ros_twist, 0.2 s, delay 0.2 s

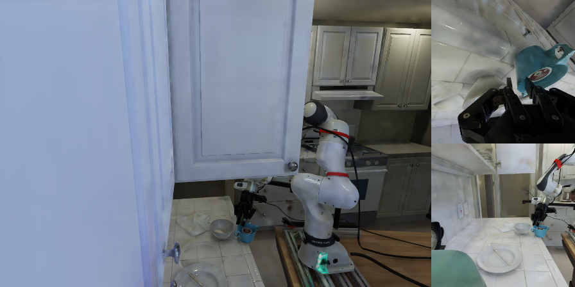R 316 -176 66, 28 56 -78, -70 68 23, 30. Camera 411 880 770, 3 -97 -25, -100 -3 0

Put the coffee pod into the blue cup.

twist: {linear: {x: 0.000, y: 0.000, z: 0.000}, angular: {x: 0.00, y: 0.00, z: 0.00}}
gripper: {position: 0.030}
